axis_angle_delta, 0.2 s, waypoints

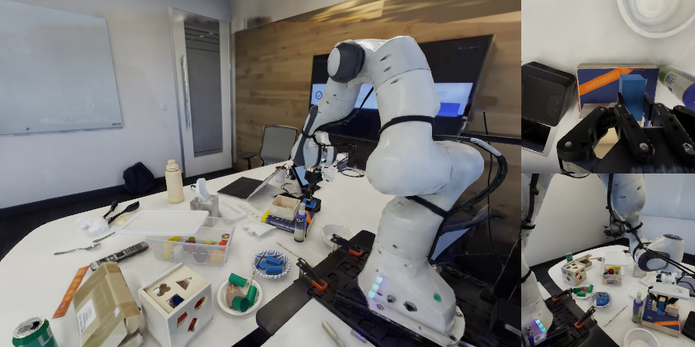R 468 -311 160, 3 -3 -100, -37 93 -4, 29. Camera -94 563 658, 68 -65 -34, -68 -73 3

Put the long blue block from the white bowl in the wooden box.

position: 3.8 -0.6 0.5; rotation: -0.58 0.73 -0.36 1.4; gripper: 0.0
